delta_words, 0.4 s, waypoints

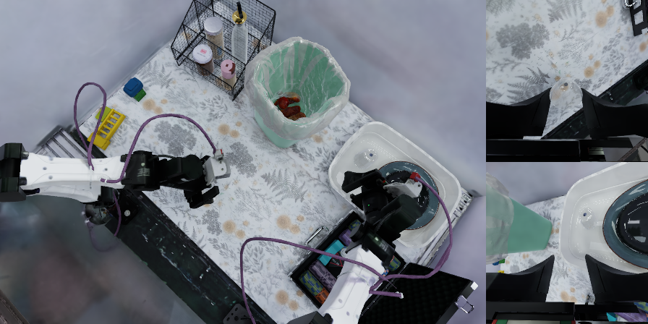R 320 812 149, 18 54 82, 75 46 -47, 68. L -99 856 128, 64 77 -2, 25 -23 -94, 59. Camera 963, 0 97 24, 100 0 0

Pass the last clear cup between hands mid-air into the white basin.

R left 50 up 29 near 30 tipaway 14 ccw 1 tipleft 20 open 7 L right 58 up 38 near 3 tipnear 20 ccw 7 tipright 13 close 11
